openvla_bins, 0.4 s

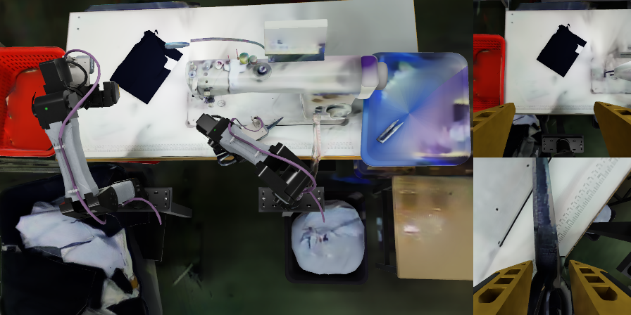R 29 -39 1345, 33 5 94, 55 80 -23, 41. L -391 -186 1152, 7 -31 95, 100 -2 -8, 93. Camera 1679, -9 -19 -98

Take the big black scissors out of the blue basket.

135 113 143 128 129 132 0 128 128 128 128 128 128 255
